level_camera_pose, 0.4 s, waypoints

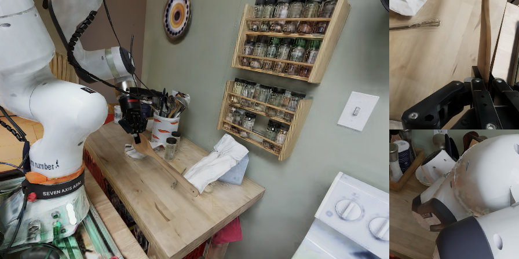R -154 329 650, 40 82 -41, -49 -19 -85, 8. Camera 495, 6 36 93, 98 -18 0
R461582412540582459451481415008

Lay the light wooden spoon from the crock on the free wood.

R467600405543577453448479417000
